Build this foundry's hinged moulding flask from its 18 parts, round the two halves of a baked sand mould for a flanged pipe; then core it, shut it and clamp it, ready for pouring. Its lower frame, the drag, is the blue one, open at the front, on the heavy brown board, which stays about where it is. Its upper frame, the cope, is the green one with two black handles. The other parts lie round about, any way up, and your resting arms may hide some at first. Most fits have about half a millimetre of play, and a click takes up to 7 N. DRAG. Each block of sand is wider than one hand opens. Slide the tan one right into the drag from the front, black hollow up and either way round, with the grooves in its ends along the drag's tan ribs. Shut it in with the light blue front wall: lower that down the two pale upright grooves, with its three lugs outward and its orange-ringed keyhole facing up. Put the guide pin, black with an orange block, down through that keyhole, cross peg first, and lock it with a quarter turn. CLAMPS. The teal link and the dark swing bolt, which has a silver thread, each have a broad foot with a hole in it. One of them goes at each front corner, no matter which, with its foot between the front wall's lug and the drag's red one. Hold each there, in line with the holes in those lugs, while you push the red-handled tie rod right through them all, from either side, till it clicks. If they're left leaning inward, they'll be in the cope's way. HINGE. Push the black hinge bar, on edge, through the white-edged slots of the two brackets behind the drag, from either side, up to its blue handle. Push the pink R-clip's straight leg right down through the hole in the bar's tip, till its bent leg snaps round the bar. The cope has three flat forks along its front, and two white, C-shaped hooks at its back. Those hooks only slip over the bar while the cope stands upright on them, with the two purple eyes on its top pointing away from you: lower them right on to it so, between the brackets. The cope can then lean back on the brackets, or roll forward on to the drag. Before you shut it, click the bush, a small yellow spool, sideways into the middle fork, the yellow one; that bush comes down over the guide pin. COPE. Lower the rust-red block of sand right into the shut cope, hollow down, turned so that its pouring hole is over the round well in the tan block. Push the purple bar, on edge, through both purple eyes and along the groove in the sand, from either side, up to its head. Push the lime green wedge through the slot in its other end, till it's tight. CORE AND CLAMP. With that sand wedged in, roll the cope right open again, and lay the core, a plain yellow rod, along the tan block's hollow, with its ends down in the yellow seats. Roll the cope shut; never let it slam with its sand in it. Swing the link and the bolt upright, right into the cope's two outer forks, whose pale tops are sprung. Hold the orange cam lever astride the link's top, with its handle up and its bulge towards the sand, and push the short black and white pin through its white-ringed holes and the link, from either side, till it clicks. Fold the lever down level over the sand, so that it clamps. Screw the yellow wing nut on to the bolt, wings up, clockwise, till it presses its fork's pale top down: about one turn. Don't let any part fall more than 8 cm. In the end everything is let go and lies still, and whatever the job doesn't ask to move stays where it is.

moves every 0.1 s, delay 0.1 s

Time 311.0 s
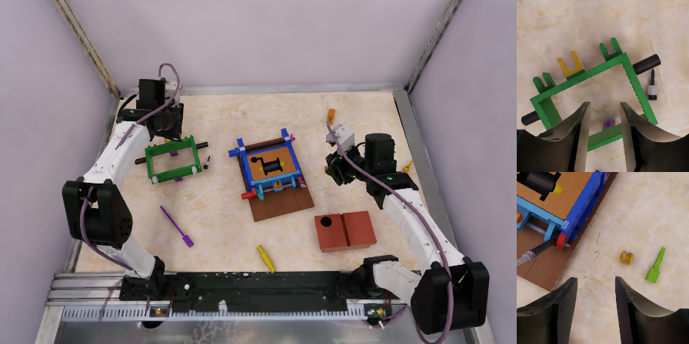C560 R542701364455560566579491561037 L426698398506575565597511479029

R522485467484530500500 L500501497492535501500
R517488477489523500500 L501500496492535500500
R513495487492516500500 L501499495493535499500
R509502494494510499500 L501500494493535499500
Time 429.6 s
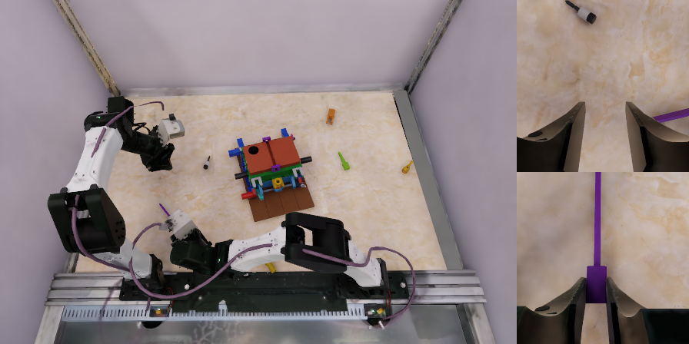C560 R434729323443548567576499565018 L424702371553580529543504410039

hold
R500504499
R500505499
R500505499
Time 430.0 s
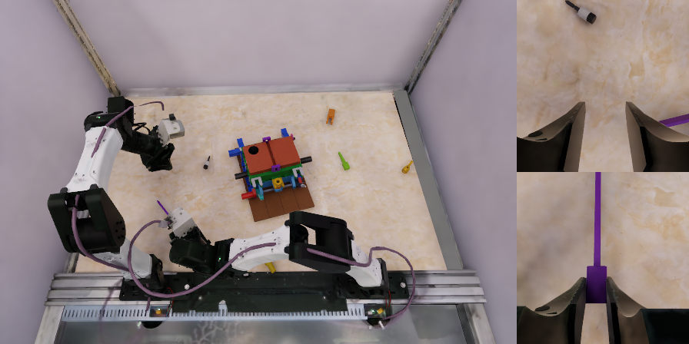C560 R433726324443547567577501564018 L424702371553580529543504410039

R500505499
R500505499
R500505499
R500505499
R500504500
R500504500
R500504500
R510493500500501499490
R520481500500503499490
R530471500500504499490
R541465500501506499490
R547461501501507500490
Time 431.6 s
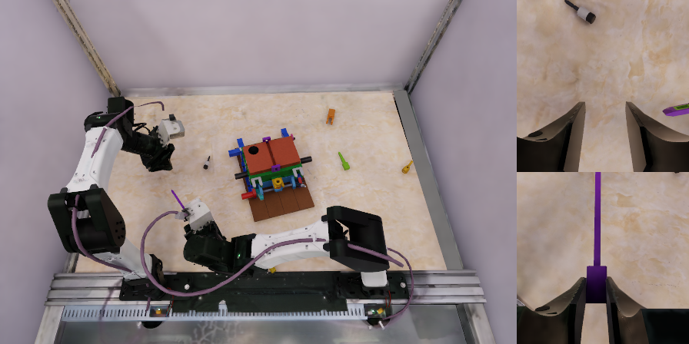C560 R450711324448545573583503556018 L425703369554580528543502410039

R559494501500509495490 L538497490506512486500
R559494501500509496490 L540495491508512485500
R559495502501510496490 L539494493509512485500
R560496502501510496490 L539495493509512484500
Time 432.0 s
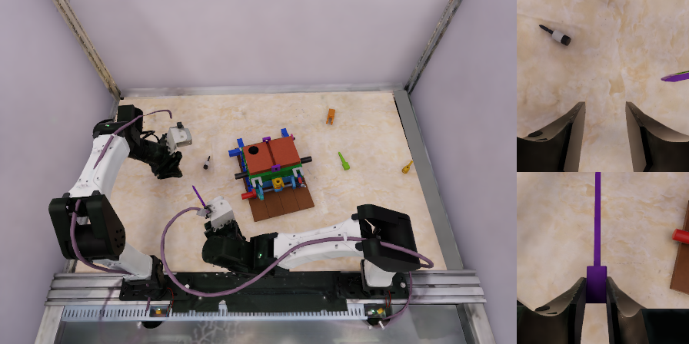C560 R462707324453546576586503551018 L433704365563574524536500407039

R561497502501510496490 L540494494509513484500
R562499502501510495490 L540494494509513483500
R563500502501510495490 L540494493509513483500
R563501502501510494490 L540493492509513483500
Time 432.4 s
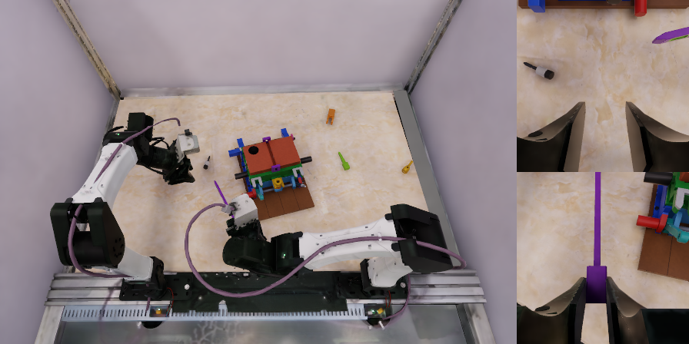C560 R476703324459545579590505544018 L443705361573565520526500404039

R563503502501510493490 L539492493509513483500
R564507503501510493490 L540491493509513483500
R565511503501510493490 L539492493509512483500
R566515503501510492490 L539492491508512483500
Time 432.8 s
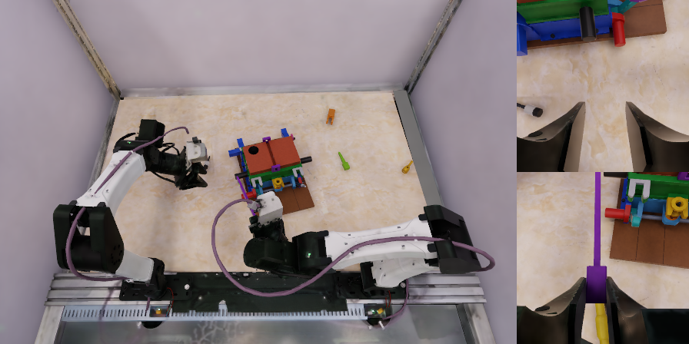C560 R490700324465545582593507536018 L453706358582555515515503401039

R563523504501510492490 L539491491508512482500
R557528504502510491490 L538490493507511482500
R551532505502509491490 L534490494507510483500
R542529504502507491490 L528490496506508485500
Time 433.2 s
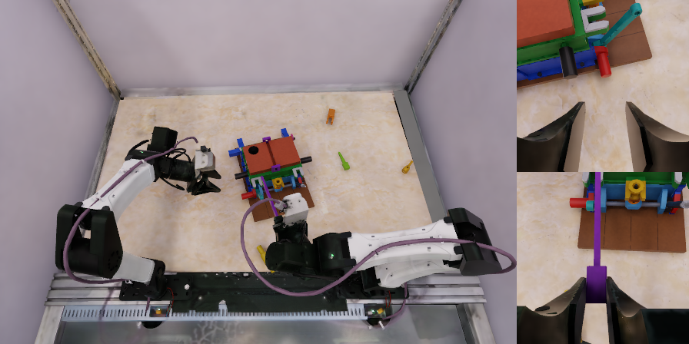C560 R505703325472546584596506528018 L463707354589545508505507400039

R531520507502505493490 L525489496506508487500
R522513509502504494490 L523489496505507488500
R516509510502503494490 L522490496504507489500
R514509510502502494490 L519491496503506490500
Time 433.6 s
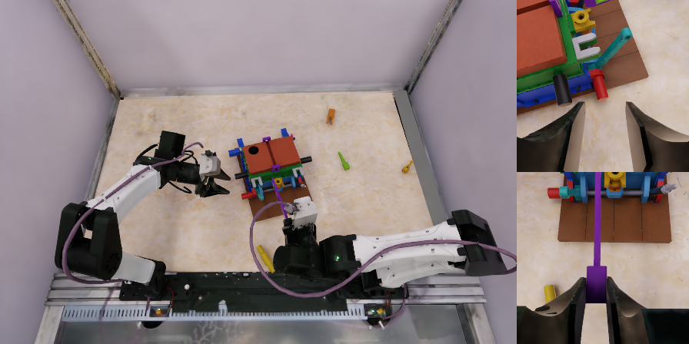C560 R510707325475546585597505525018 L469707353593537504500510401039

R512509509502501494490 L516491497503506490500
R512510508502501494490 L514492497503505491500
R510509507501500494490 L514493496502505492500
R510510507501500493490 L514494495502505492500
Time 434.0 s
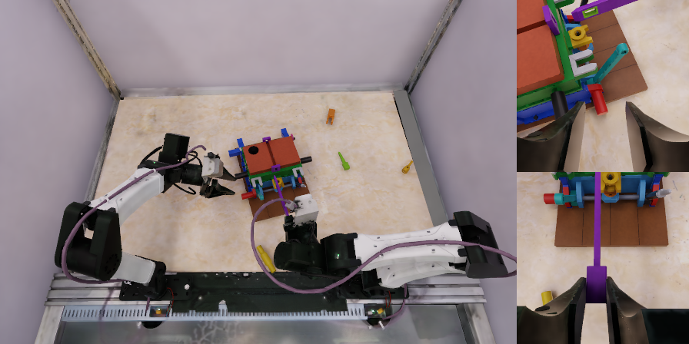C560 R511707327476545586597505524018 L473707352595532502498513401039

R510510506501500493490 L512493496502505493500
R510511504500500493490 L509494497502504494500
R511512503500499493490 L506494499501504495500
R511512503500500493490 L505495498501503496500
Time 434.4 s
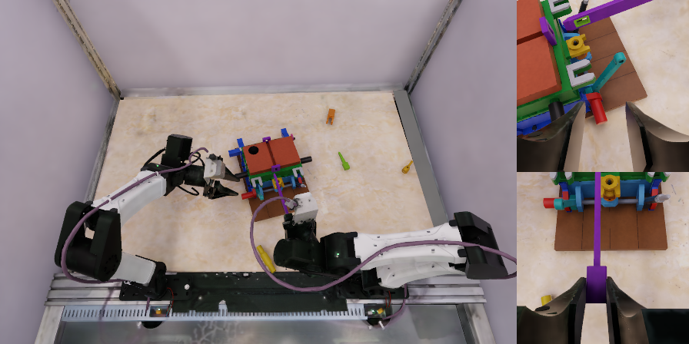C560 R510706328477545586597505523018 L475706351596529501496515401039

R511512502500500493490 L504496498500503496500
R510512502500500494490 L504496498500503496500
R509510501500499494490 L503497498500503497500
R507507501500499496490 L502499498
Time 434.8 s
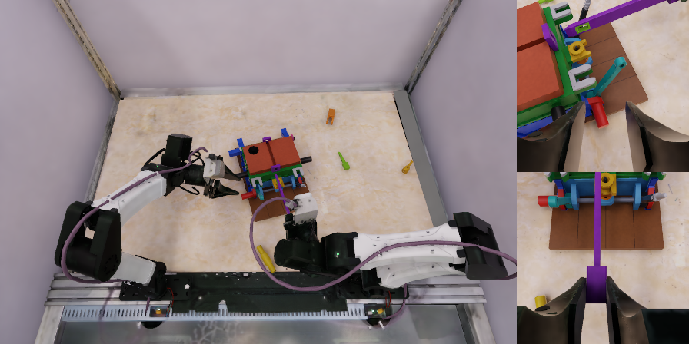C560 R512708329479545587597502523018 L476705351596527499495515401039

R502502500
L501502500
L500502501
L500502501
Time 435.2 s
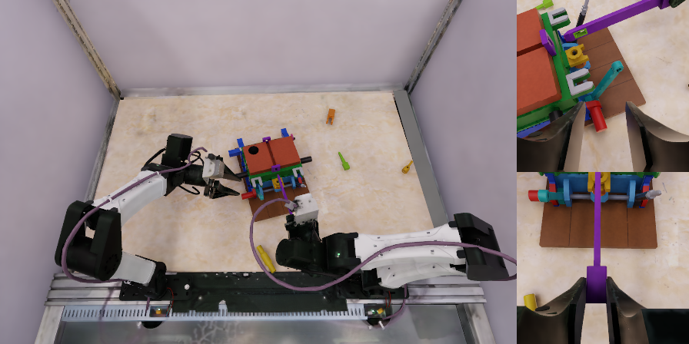C560 R513709329479545587597499524018 L476705350597525498494515401039

hold
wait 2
R500499502
R500498504
R500497506
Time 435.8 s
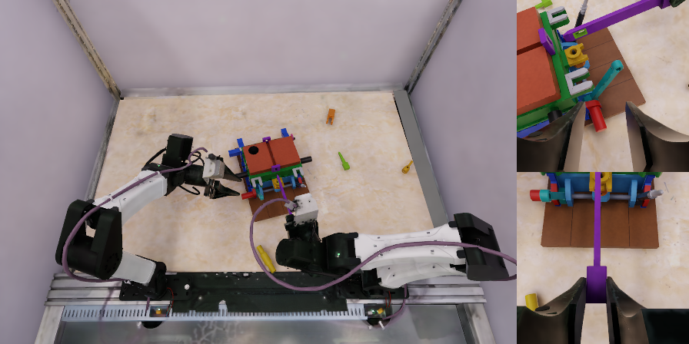C560 R513709329479546586597499524018 L476705350597525497494515401039

R500497507
R500498505
R499499503
hold
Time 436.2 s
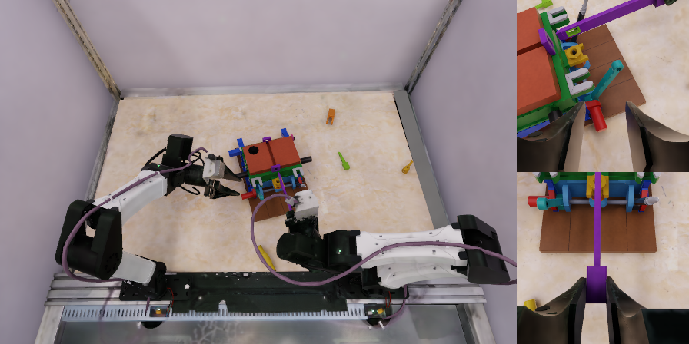C560 R513708331479546587597500523018 L476705350597525497493515401039

hold
hold
hold
hold
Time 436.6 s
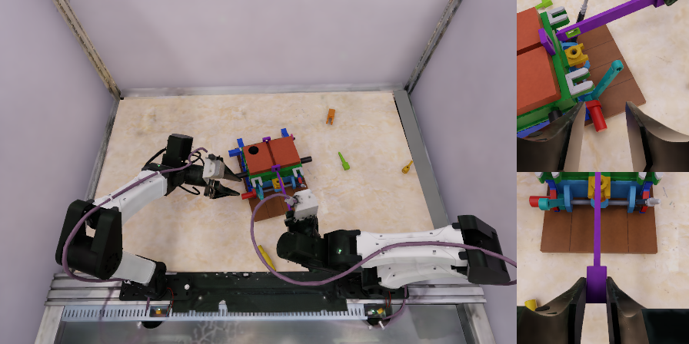C560 R513708331479546586597500524018 L476705350597525497493515401039

R500500502
R500500503
R499500505
R498500505
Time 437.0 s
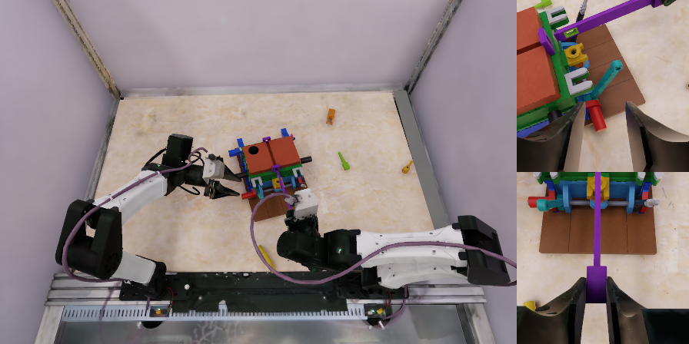C560 R513709332479546587597499524018 L476705350597525497493514401039

R497499505
R497499504
R497500503
R497500503
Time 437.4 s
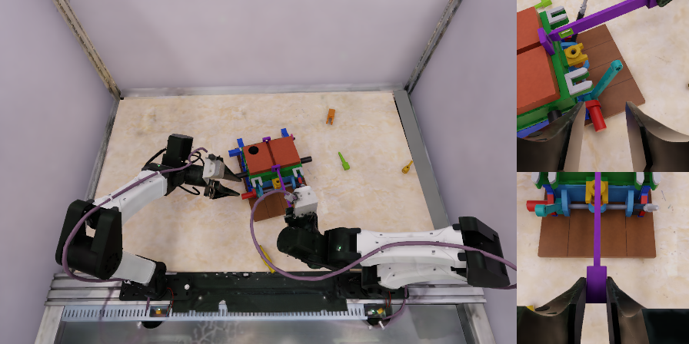C560 R513708333479546587597499523018 L476705350597525497493514401039

R498500502
R498500503
R498501503
R497501503
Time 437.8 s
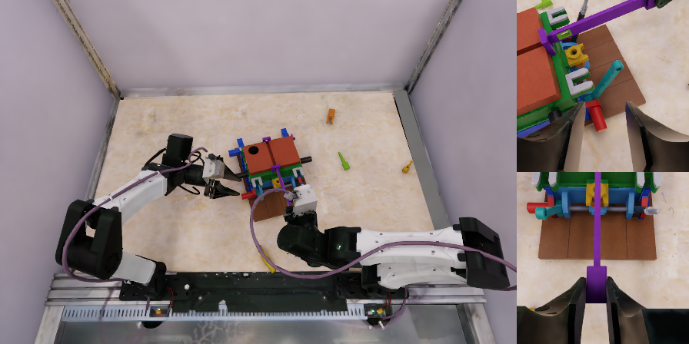C560 R513708334479546587597499524018 L476705350597525497493515401039

R497500504
R497500504
R496500506
R496500508
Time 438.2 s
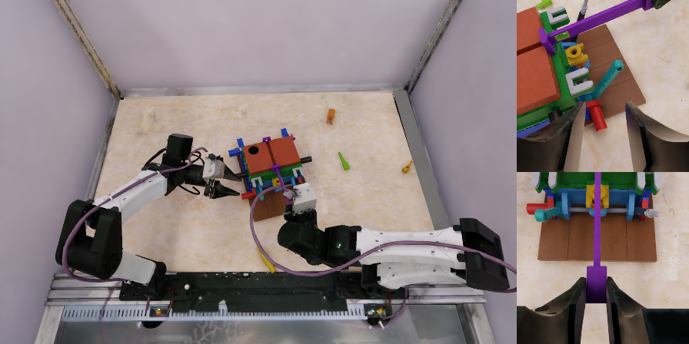C560 R512708335479546586597500524018 L476705351597525498494515401039

R496500507
R497500505
R498499502
R498499501
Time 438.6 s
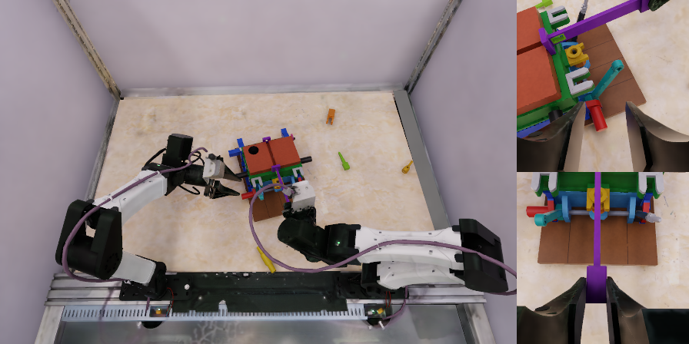C560 R512709336478546586597500524018 L476705351597526498494515401039

R498499501
R498499501
R498499501
hold
hold
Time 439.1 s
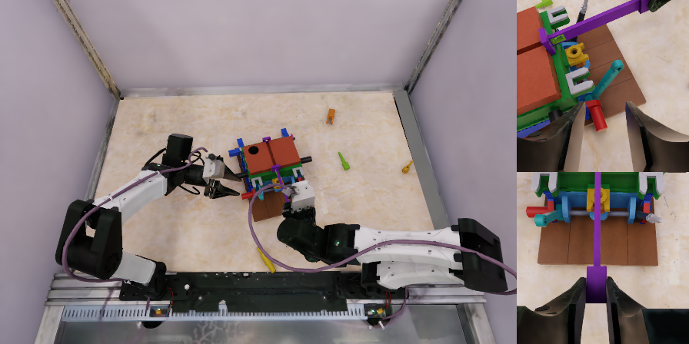C560 R512709337479546586597499524018 L476705351597526498494515401039

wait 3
R498499506
R497499511
R496499515
R495499517
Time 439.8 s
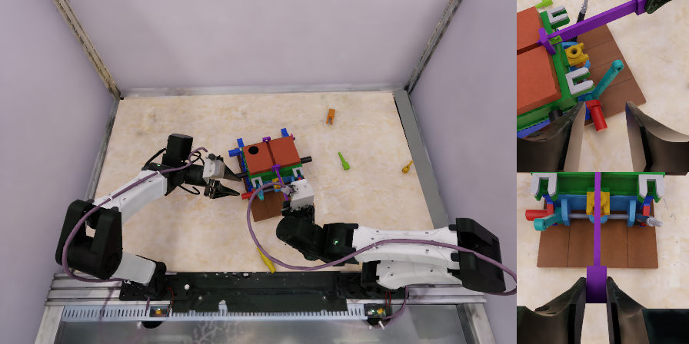C560 R511709338479546587597499524018 L476705351597526498494515401039

R496500516
R496500515
R497499513
R498499508
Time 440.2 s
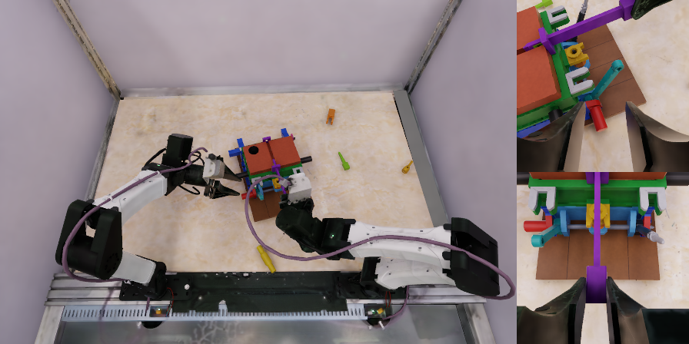C560 R510709343479545587597500523018 L476705351597526498494515401039

R498499508
R498499508
R497499510
R497499510
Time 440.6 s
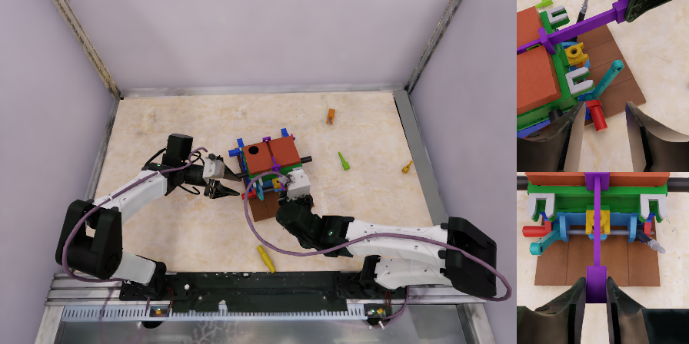C560 R510709345479545587597500524018 L476705351597526498494515401039

R498499507
R499499504
R499498502
R499498501
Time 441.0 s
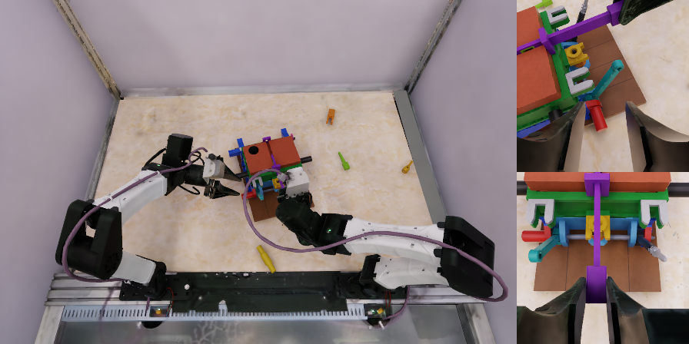C560 R509710347479545587597500524018 L476705351597526498494515401039

R499498501
R500498501
R500498501
R500499501
hold
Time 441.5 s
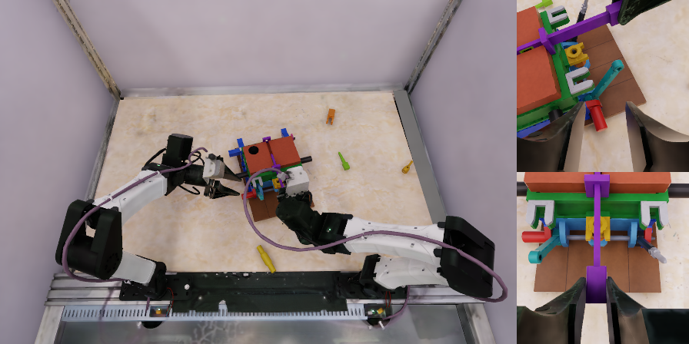C560 R509709347479545587597500524018 L476705351597526498494515401039

hold
hold
hold
R499500504
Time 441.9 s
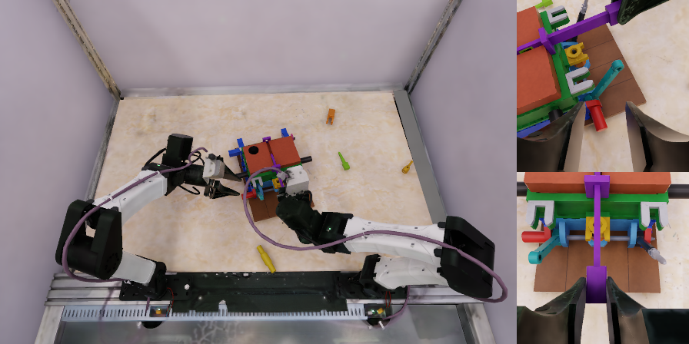C560 R509709347479546586597500524018 L476705351597526498494515401039

R498500508
R496499512
R496500514
R495500515
R495500515
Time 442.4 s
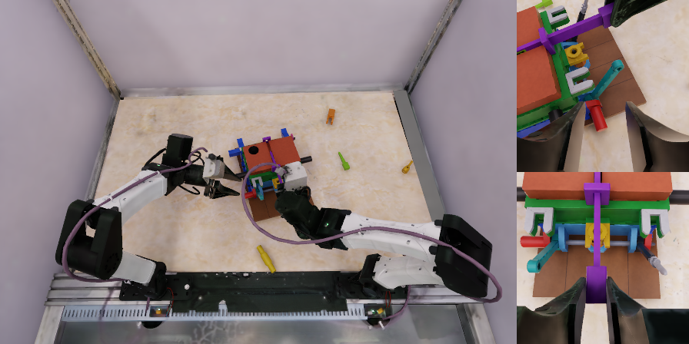C560 R508709350479547586597499524018 L476705351597526498494515401039

R496499514
R496499513501501500490
R497499511
R497499511
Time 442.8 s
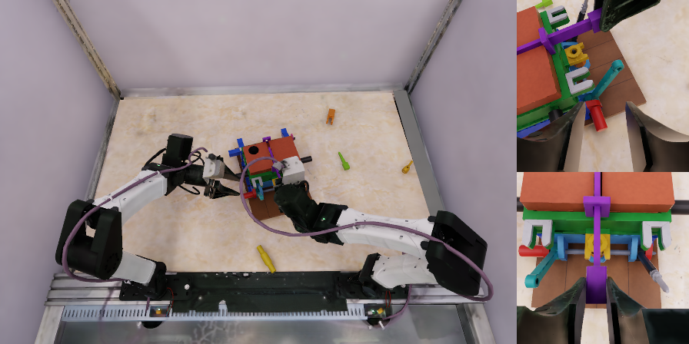C560 R507709354479547586597499524018 L476705351597526498494515401039

R497499511
R497499511
R498499509
R498499506
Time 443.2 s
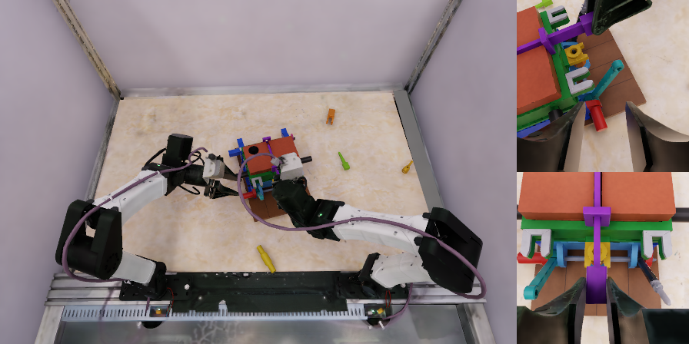C560 R506709357480547586597498524018 L476705351597526498494515401039

R499499504
R499499503
R499499503
R499499503
R499499502
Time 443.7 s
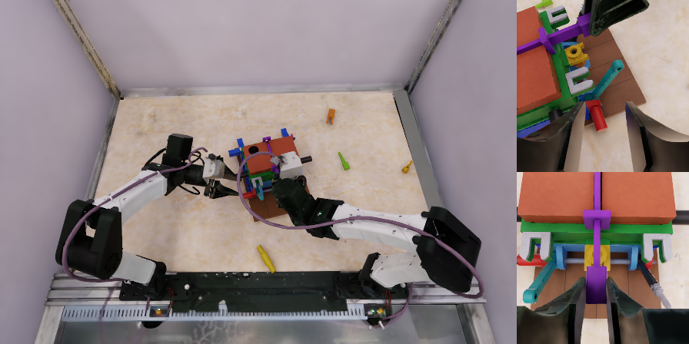C560 R506710357480547586597498524018 L476705351597526498494515401039

R500499502
hold
hold
hold
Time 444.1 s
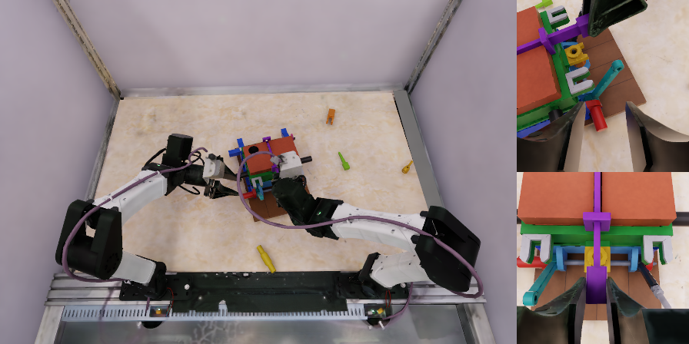C560 R506710358480547586597498524018 L476705351597526498494515401039

R500499502
R499499504
R498499506
R498499507499500501490
R498499508
R498499507
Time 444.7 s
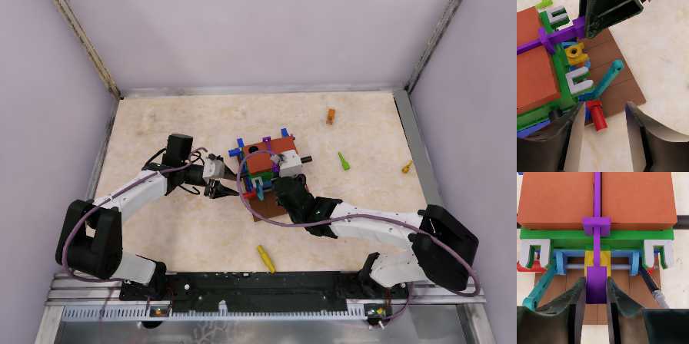C560 R506710359480546586597500523018 L476705351597526498494515401039

R498499507
R498499507
R498499507
R498499507
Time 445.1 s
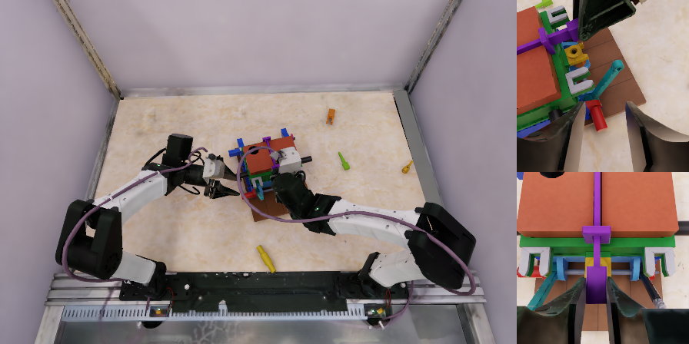C560 R505710362479547586597500523018 L476705351597526498494515401039

R499499505
R499499503
hold
hold
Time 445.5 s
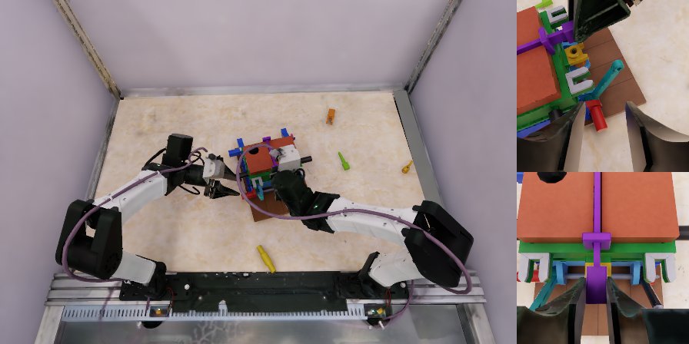C560 R505710363479547586597500523018 L476705351597526498494515401039

hold
R499500505
R498500508
R498500507
R499500507
R499501507500501499490
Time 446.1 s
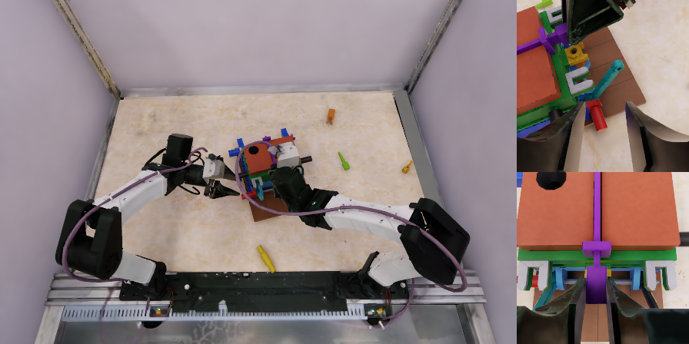C560 R504710365480547586597500523018 L476705351597526498494515401039

R498501507
R498500508
R499500507
R499500505
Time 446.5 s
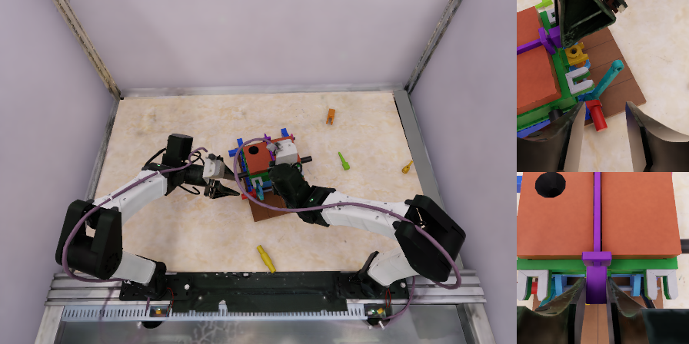C560 R503710367480547586597499523018 L476705351597526498494515401039

R500500503
hold
hold
hold
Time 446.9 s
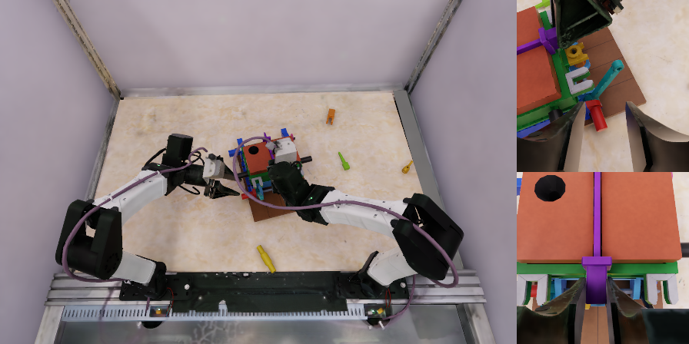C560 R503710368480547586597499523018 L476705351597526498494515401039

R500501501500500500521
R500501501500500500521
R500500501500500500520
R498500499
R497499498
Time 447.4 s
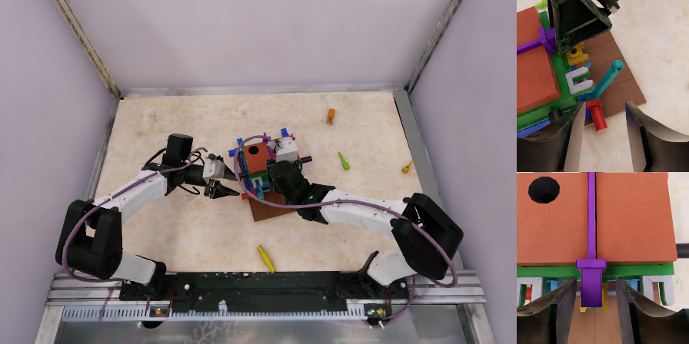C560 R504710369481547586598499522038 L476705351597526498494515401039

R497500498
R497500498
R498495494
R500491491
R502482485
R505474478
R507476481
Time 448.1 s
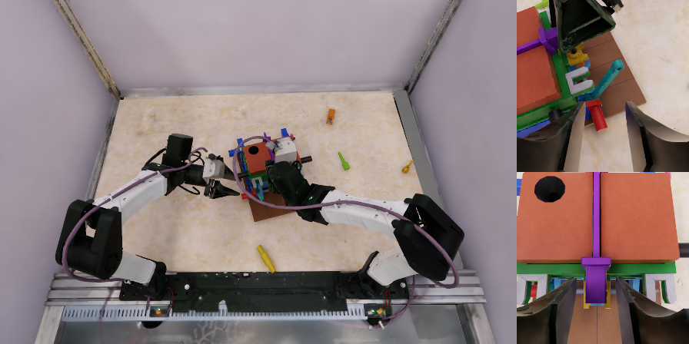C560 R503708367480547586597499523038 L476705351597526498494515401039

R507484487
R508498492498502499500
R507506493497502498500
R506506493497502499500
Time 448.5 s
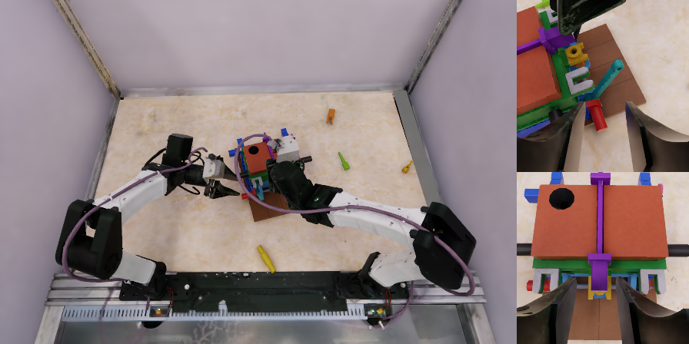C560 R504702365479545587597499524038 L476705351597526498494515401039

R505505494498502500500
R504503495
R503502496
R503501497
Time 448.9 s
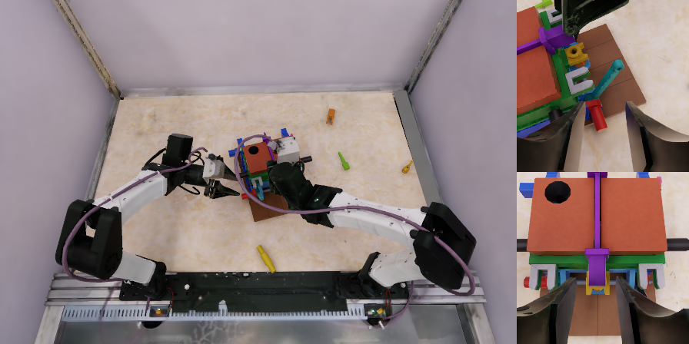C560 R504703364481546586597499522038 L476705351597526498494515401039

R502501498
R502502499
R501504499
R501505499
